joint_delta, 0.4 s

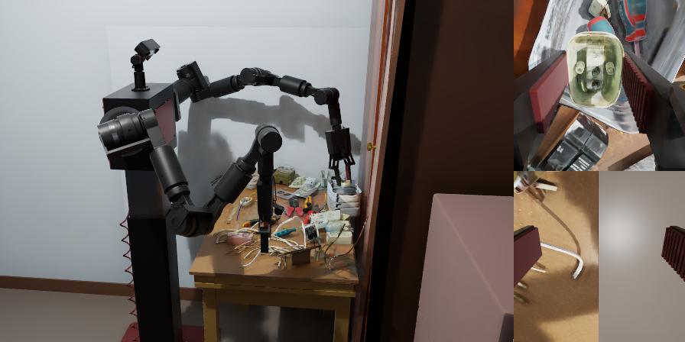R joints -70 61 126 -112 44 142 16, 443 -436 113, 1 0 -100, -1 -100 0, 86. L joints -26 87 -117 27 9 69 30, 717 137 114, 18 -16 -97, -88 -48 -8, 41. Camera 551 -1776 847, -10 93 -34, 99 10 0

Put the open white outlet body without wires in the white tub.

L525507493488508487505459
